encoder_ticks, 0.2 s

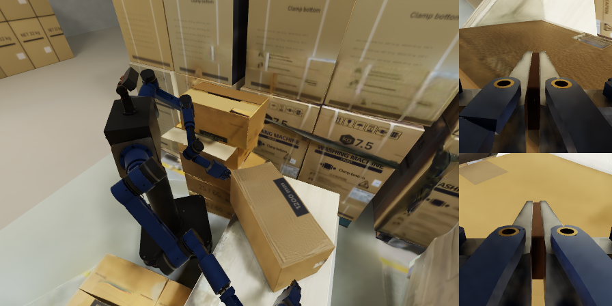R joints 116 -62 -40 27 97 7, 519 -746 204, 60 45 -66, -70 -11 -71, 0. L joints -3 122 -45 136 -74 -24, 420 -140 200, 72 -8 -68, 69 20 70, 0. Camera 195 -957 1150, 18 73 -66, 97 -24 0
3364,1337,1598,2352,3155,2125,0,2011,3430,1538,3594,1201,1770,0

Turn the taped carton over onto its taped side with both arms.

3361,1337,1597,2355,3156,2122,0,2012,3434,1539,3596,1199,1768,0
